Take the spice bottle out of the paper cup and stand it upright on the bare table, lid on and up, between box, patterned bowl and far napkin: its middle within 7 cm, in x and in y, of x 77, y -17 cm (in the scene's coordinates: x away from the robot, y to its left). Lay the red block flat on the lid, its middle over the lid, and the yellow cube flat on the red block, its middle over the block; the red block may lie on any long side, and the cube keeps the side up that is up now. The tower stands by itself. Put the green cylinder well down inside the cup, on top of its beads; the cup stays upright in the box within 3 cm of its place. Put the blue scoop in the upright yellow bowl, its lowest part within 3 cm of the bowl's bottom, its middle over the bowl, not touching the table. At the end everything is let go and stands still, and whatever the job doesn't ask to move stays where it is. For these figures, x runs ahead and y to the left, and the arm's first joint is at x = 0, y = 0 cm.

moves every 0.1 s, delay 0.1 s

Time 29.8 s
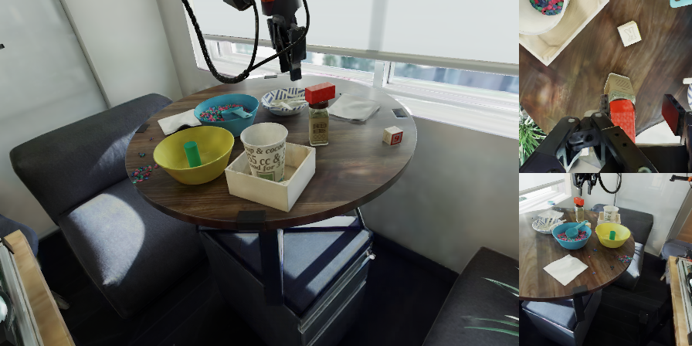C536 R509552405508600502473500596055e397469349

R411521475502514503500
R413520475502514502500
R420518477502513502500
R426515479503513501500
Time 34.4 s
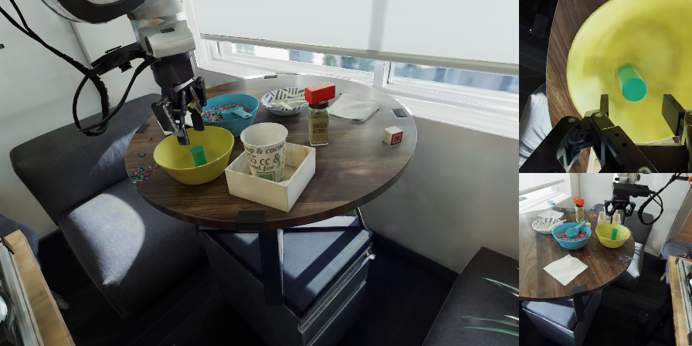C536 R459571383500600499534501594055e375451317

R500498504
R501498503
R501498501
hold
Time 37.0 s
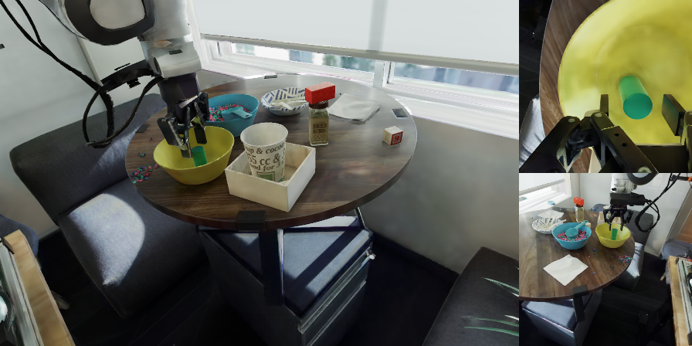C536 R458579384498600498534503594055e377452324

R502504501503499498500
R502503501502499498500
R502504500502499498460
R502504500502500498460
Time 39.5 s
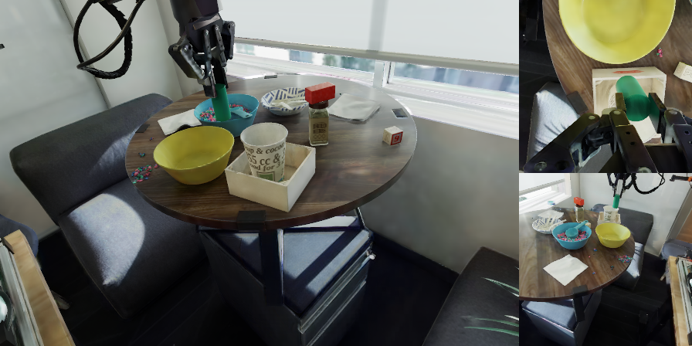C536 R479545375502600506552494585028e375451315

R550501491496509503490
R539507495496507503490
R529510497496505502490
R518509501496503502490
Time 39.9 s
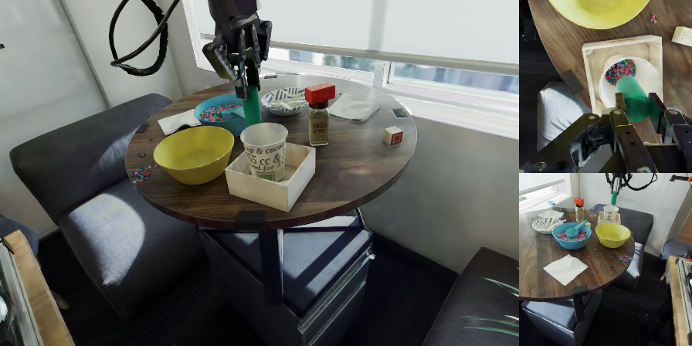C536 R492546371501600505560495580028e382453324

R511506503497502502490
R507500505
R505497505
R505495504
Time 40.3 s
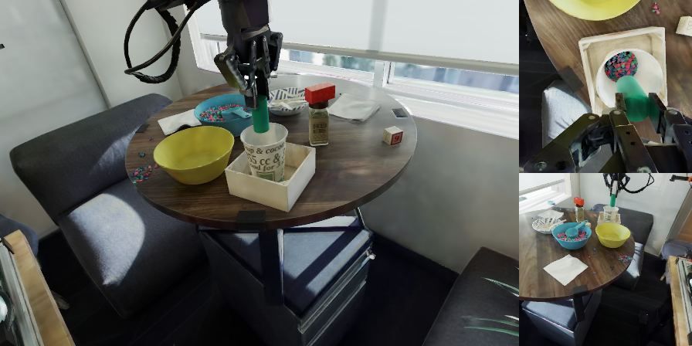C536 R495550370500600503562497578028e385455328

R504494504
R504494504
R504494504
R502496503
R501497502
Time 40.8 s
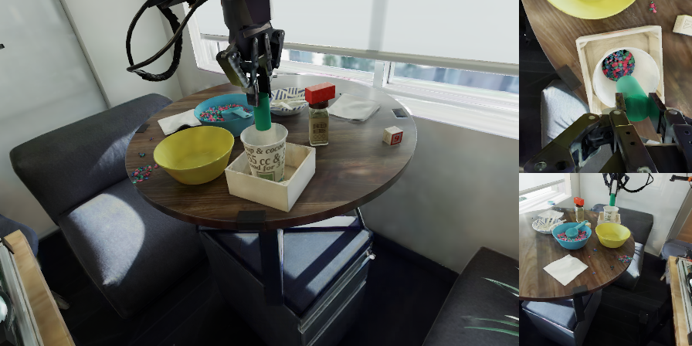C536 R496549371501600503562497578028e385455328

hold
hold
hold
hold
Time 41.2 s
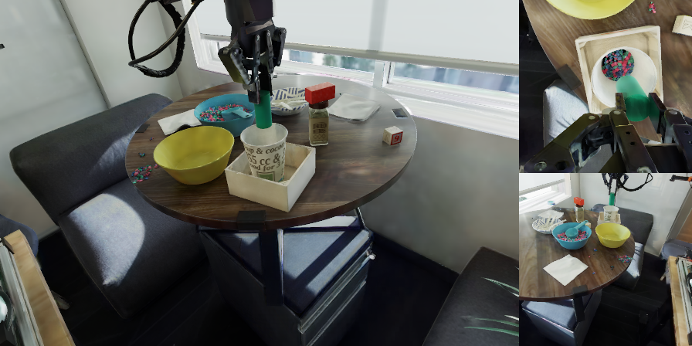C536 R496548372500600502562499578028e386456330

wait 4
R498505500
R498510500
R498523500
R498537500
R500548500
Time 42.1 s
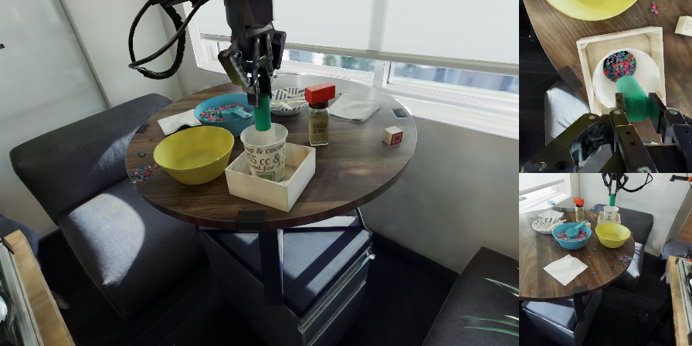C536 R496550371498600502562499578028e386456330

R501554500
R501552500
R501547500501499497490
R501538500502499497490
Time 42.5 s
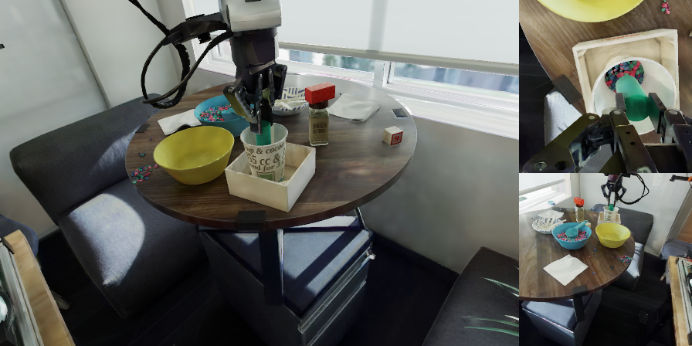C536 R495564371498600501563500578028e389458334

R501530501502499497490
R500521501502499498490
R501514502
R501509502
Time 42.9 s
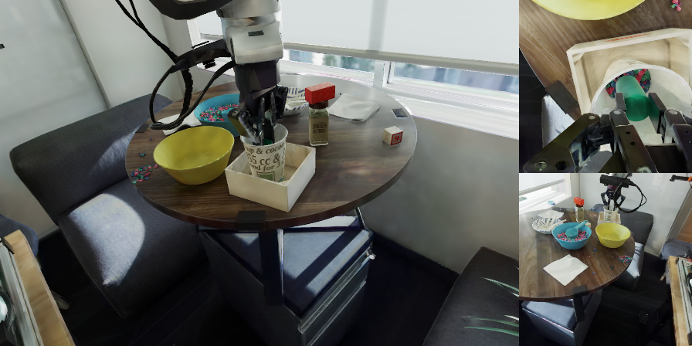C536 R495572371498600502563500578028e391460337

R501507502502499497490
R501506502502499497490
R500505502
R499505502
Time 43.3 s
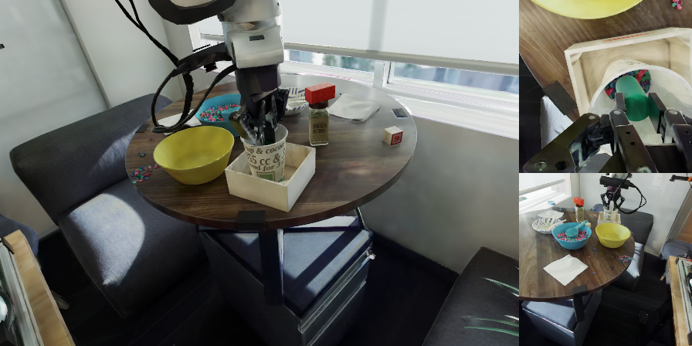C536 R496573371499600502563499578028e391460337

R499504502
R499504502501499498514
R498503501501500499509
R498501500501500499509
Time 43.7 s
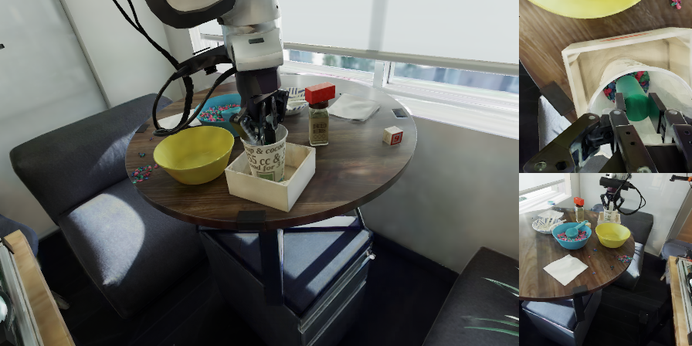C536 R496575371500600502562498578031e391460337

hold
R498497500
R498497500
R499498500
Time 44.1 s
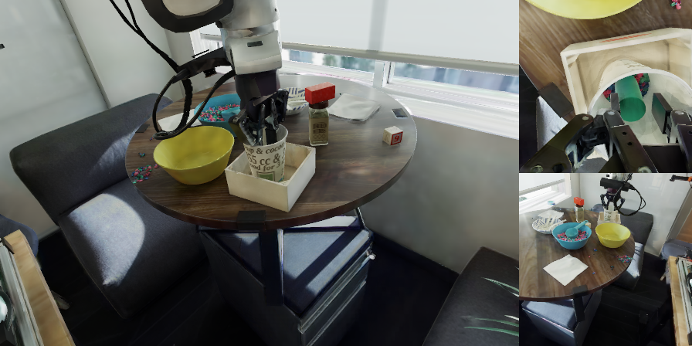C536 R496575372501600503562497578037e391460337

hold
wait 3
R500495499
R500490499
R500474499
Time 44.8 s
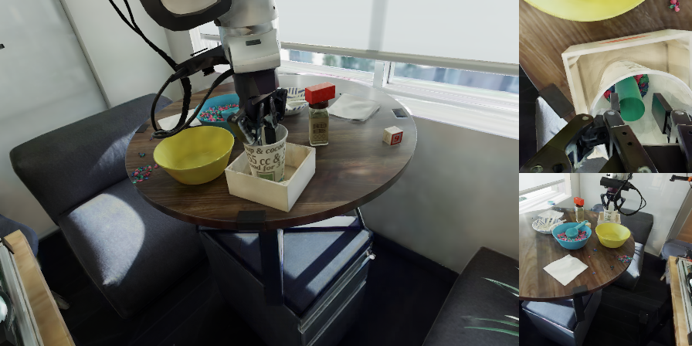C536 R495574372501600504562497578037e390459336

R500459499
R494446514498505501500
R490439529498511502500
R483454552497515502500
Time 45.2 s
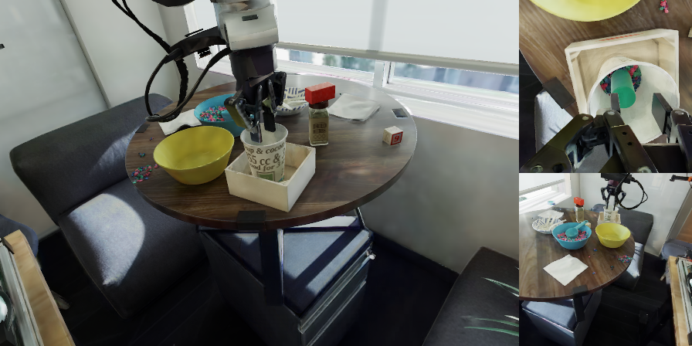C536 R495565373502600505563496578037e388458333

R478473568497517502500
R476497575496517502500
R477512576494516502500
R482520570494515502512
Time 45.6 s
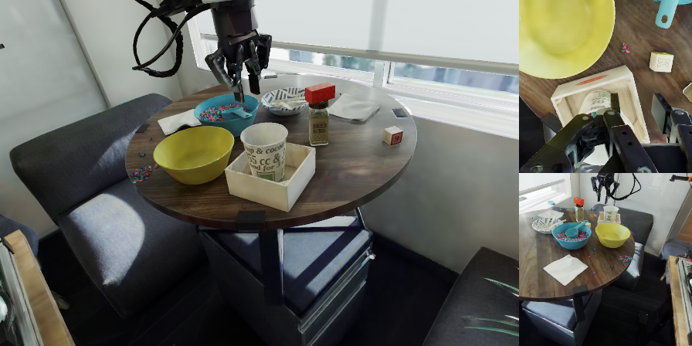C536 R488555392501600506573495568037e385457334

R486523565494515502512
R490521559495514501510
R492519555496513501500
R494517548497512501500
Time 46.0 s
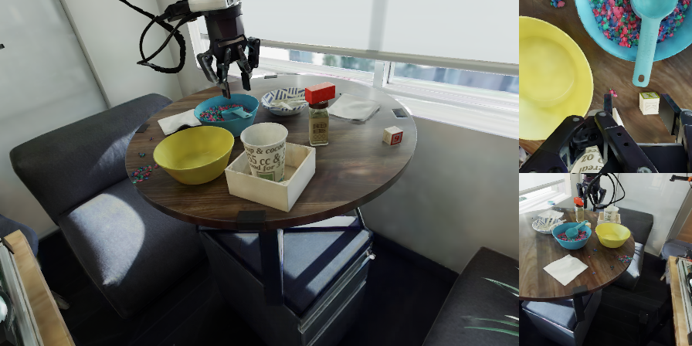C536 R481561411501600503581498559050e385460343

R495516543497511501500
R497517534498509501500
R498517527498508502500
R499515519498506502500
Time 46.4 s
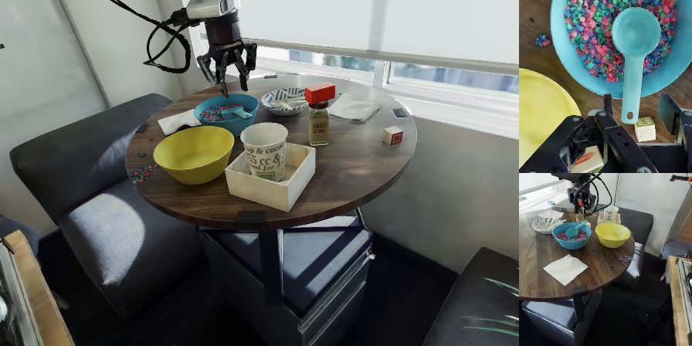C536 R478565422501600502585498552050e387464350

R501512514498505501500
R501508510498504501500
R501505509498503501500
R501503509
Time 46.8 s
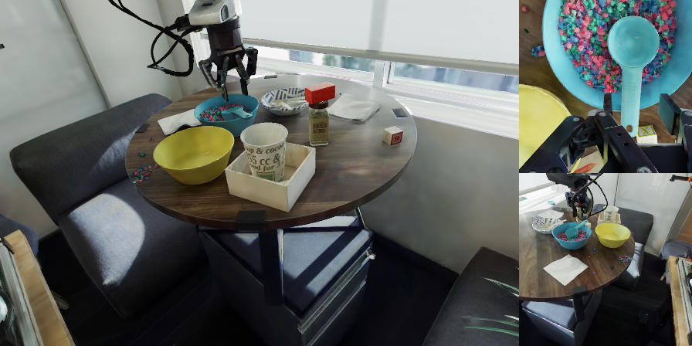C536 R478568424500600501587499550050e387466353

R500502508
R500503508
R500503507
R500503506
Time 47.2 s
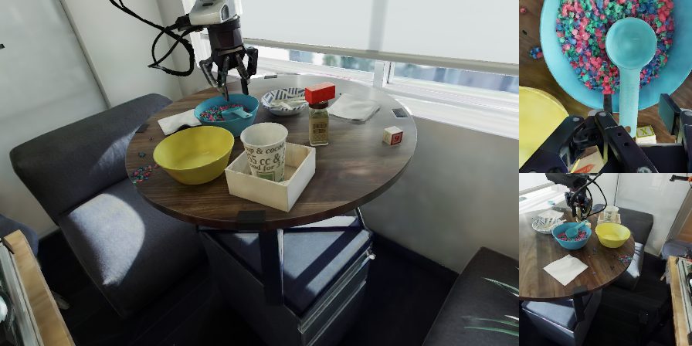C536 R478568425500600501587499549050e388466353

R500502504
hold
hold
R501499497
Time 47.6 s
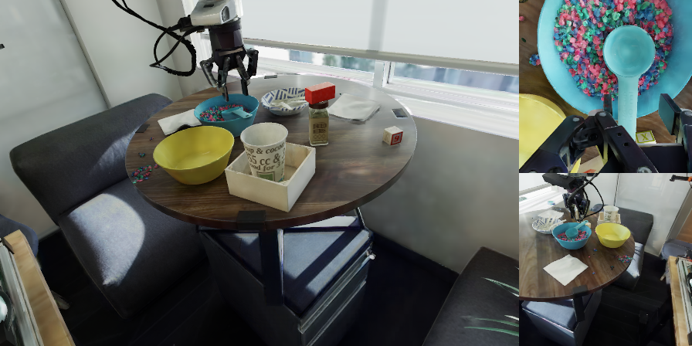C536 R478569427499600499588501548050e388468355

R501499497
R500499498
hold
R498499500
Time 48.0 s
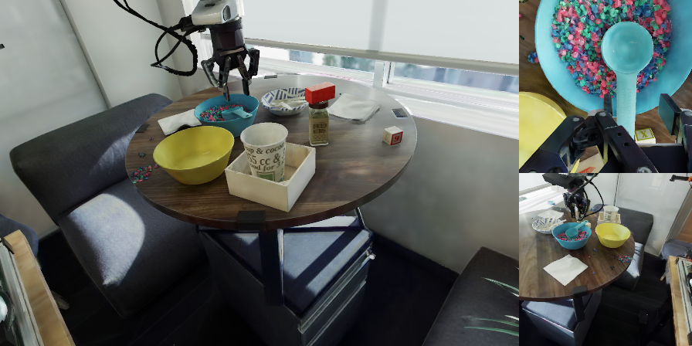C536 R479569426500600499588501548050e388468356

R498500500
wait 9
R499505499
R498509499
R498519499
R499528500
R501531502
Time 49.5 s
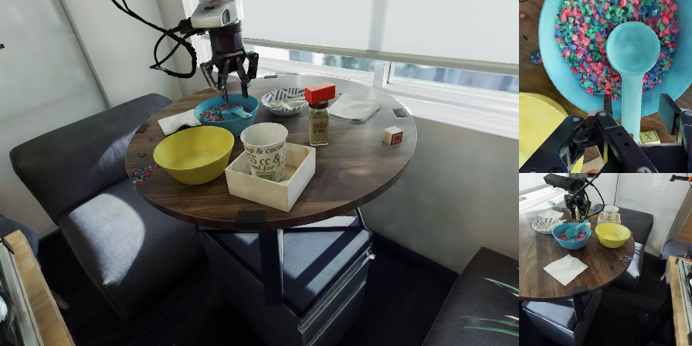C536 R478571425498600499588502548050e388468356

R502532504
R503525505
R504518506
R505512506502500498500
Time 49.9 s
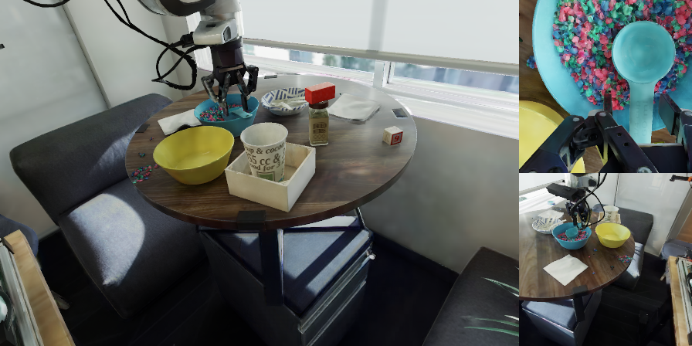C536 R477579425498600498588503548050e388470357

R505508506502500498500
R505506505
R505505505
R505505505
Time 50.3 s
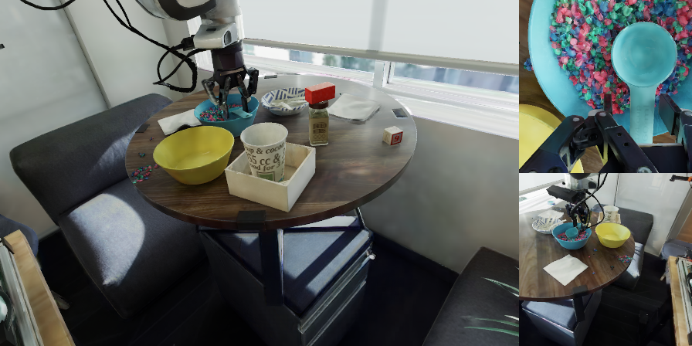C536 R477580425498600499588503547050e389470358

R505505505
R504505504
R503504502
R502503501500500499460
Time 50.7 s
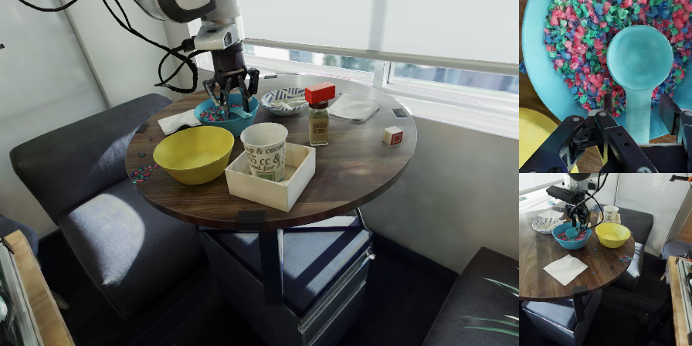C536 R477581426499600500588501548050e389470358

R502501500500500500460
R501500499500500500460
R501499499500500500463
R500499500500500500473
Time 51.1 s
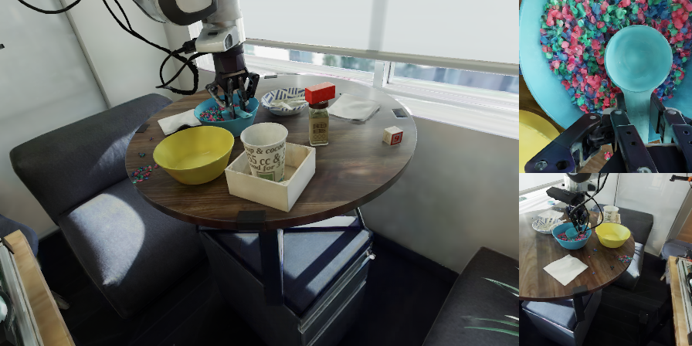C536 R478581426500600500588500548024e389471358

R500499500500500500479
R500499500500500500479
R500499500500500500479
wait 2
R500494500
R500488500
R499474499
R498460497
R490452476498500500490
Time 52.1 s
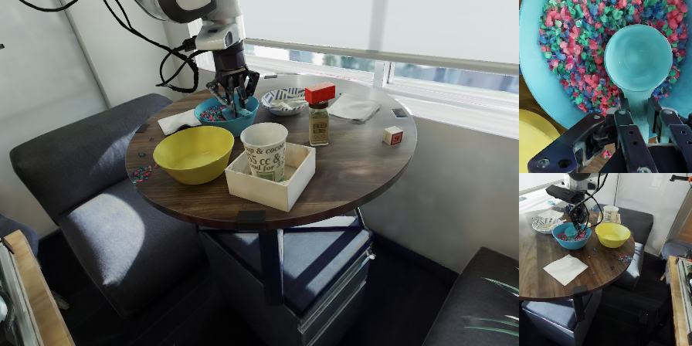C536 R478579427500600501588499548021e389470357

R482449455496500499490
R473454435495501499490
R463461422495502500490
R456471418495502500490
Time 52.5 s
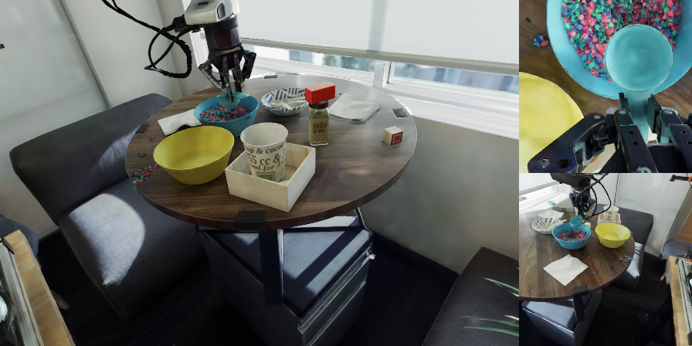C536 R478566418503600499587498549021e385463348

R453477417496502501490
R454491423496502501490
R456503429497502500490
R463519442497502500490
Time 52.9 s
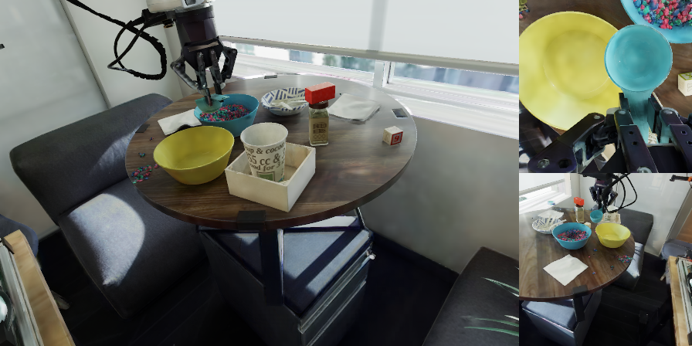C536 R469559396504600494587500549021e378454329

R471531455
R481537470
R489538479499502498490
R495533486498502498490
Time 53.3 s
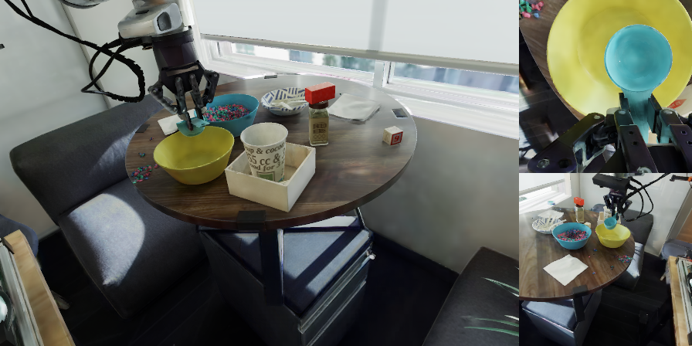C536 R461567384503600493587501550021e375451319

R499528490498503498490
R502521492498503498490
R505516493498503498490
R505510494499503498490
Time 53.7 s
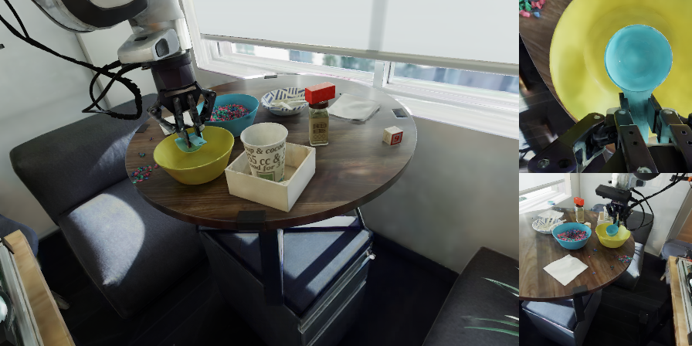C536 R459574382503600492587501550021e375451320

R505506494499503498490
R505504494499503499490
R505503494499503499490
R505503494499503499490
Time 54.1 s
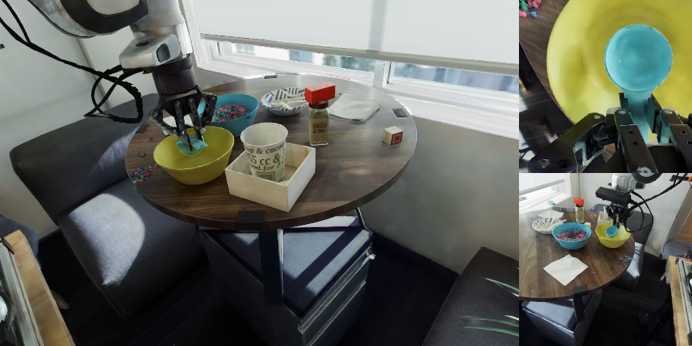C536 R459575382504600492587500550021e376452321

R505503495499503499490
R504502496
R502502497
hold
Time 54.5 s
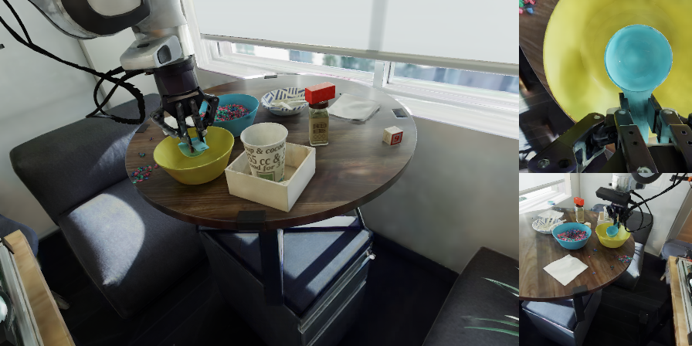C536 R460576381504600492588500548021e376452321

hold
R499500502
R499500502
hold
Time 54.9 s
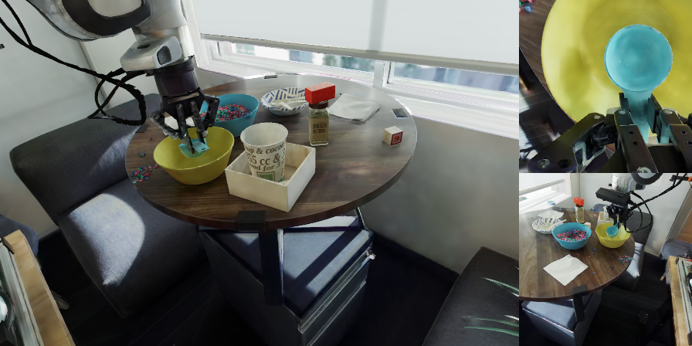C536 R460576380505600491588500547021e376452321

hold
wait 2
R500502500
R500504500
R500509500
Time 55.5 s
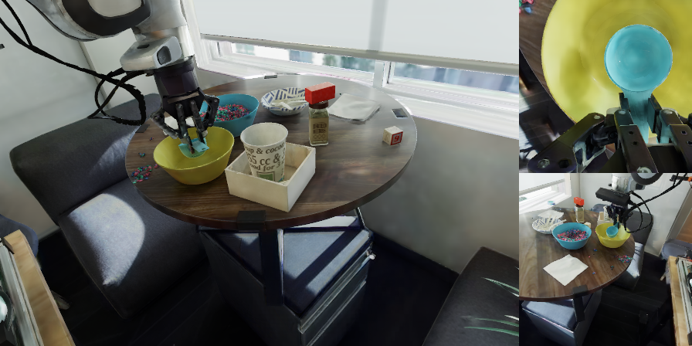C536 R460576381505600491588500547021e376452321

R500514500
R500517500
R500519501
R499516502
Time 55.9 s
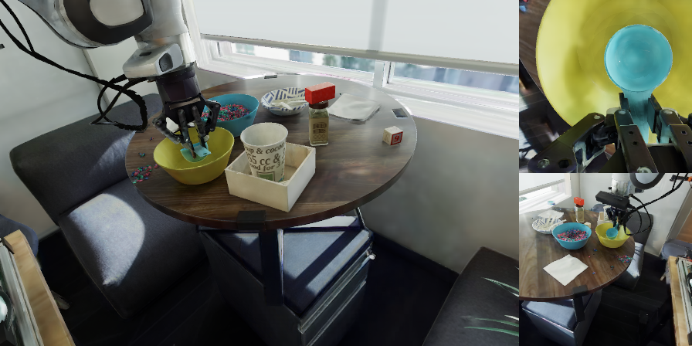C536 R461580380506599491588499547021e377452323

R499512502
R498507502
R498504503
R498502503
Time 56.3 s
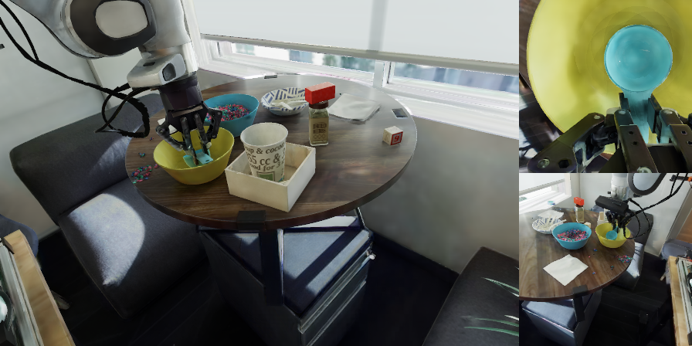C536 R461583380506599490588499547021e378453326

R498501503
R497501503
R497501503
R498501502501499501525
R499501501501499501525
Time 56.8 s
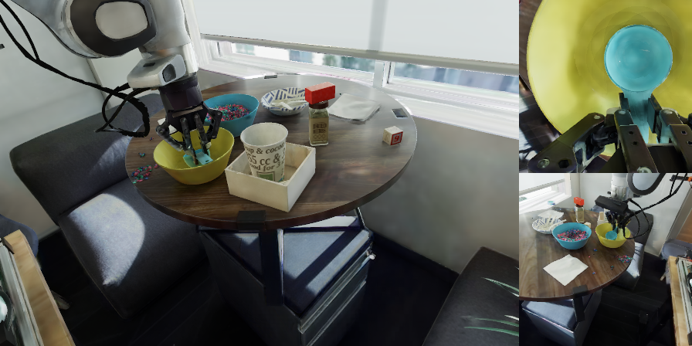C536 R461583381505599491588500547021e378453326

R499500501500499501525
R499500500500499500517
R500500500500499500507
hold
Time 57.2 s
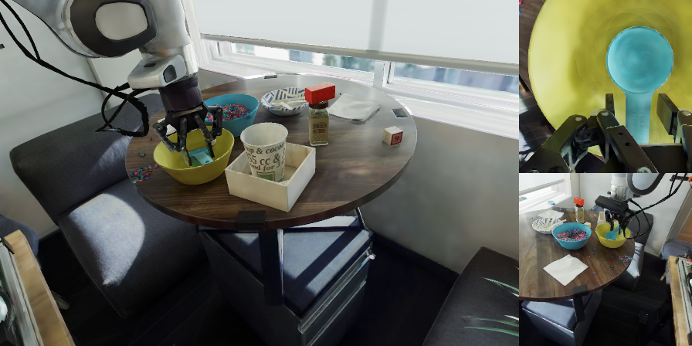C536 R460583381505600491588500547046e378453326

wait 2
R500494500
R500489500
R502474501500497500500
R504460502500493500500
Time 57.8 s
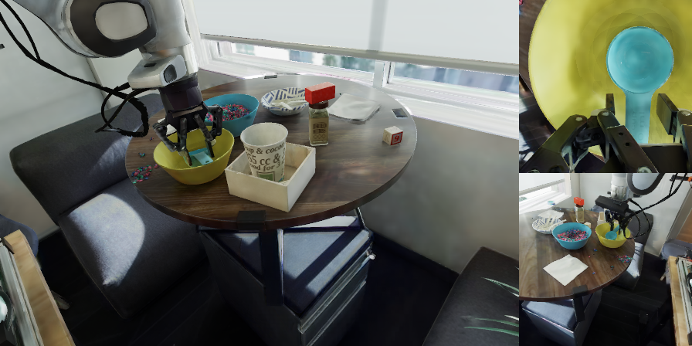C536 R460583381505600492588500548046e378453326

R515455507500480501500
R524456512500469501500
R535465516499460501500
R541474519499457501500
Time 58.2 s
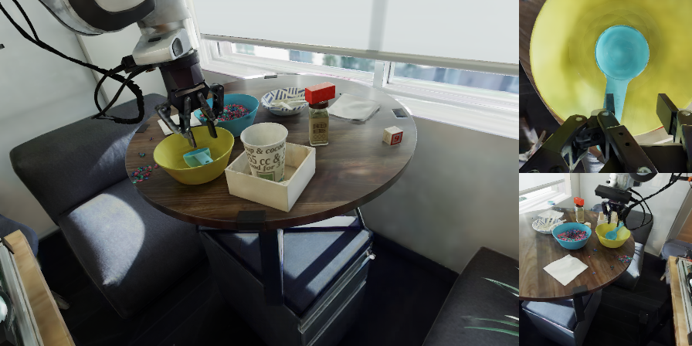C536 R465573385507600495576498565046e377452323

R547482521498456501500
R551488522498455501500
R552492523496454500500
R552494524496454499500
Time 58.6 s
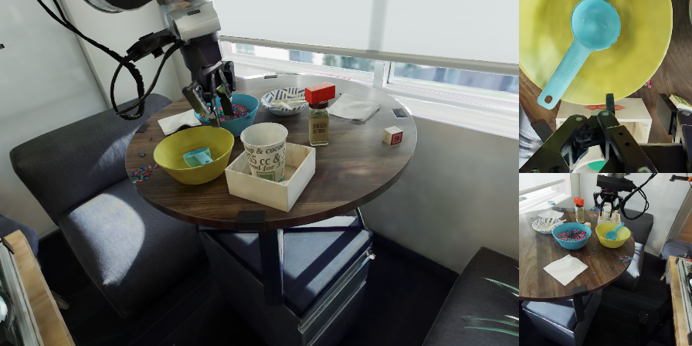C536 R476566392509600502539495592046e380454329

R549498524496454499509
R546501525496455499509
R541507522496457499508
R536511520496460499500
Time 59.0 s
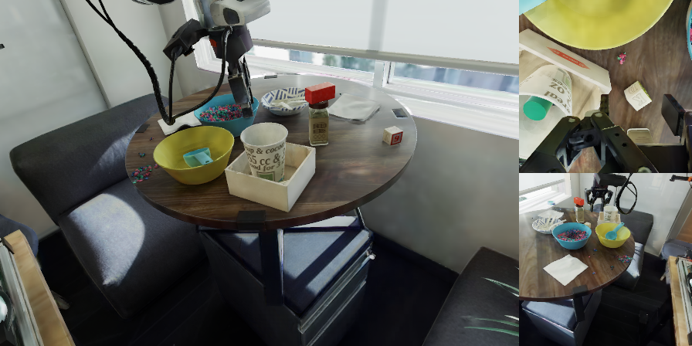C536 R490566398511599505493496600055e385458339

R530516517497464499500
R525519515498467499500
R520521512498472499500
R517522511499475499500
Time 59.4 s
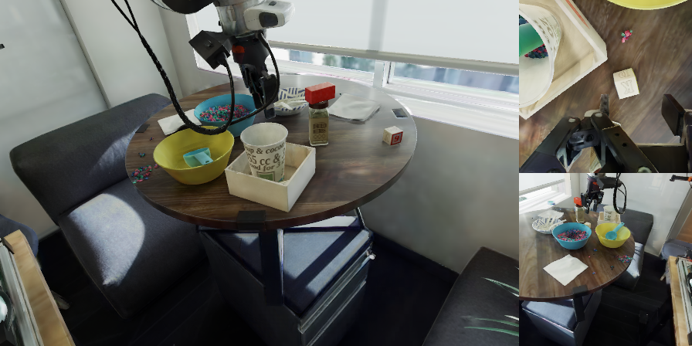C536 R497571403511599507457498590055e391463345

R513521509500480498500
R510520508500483498500
R508515506500488499500
R506510505500492499500
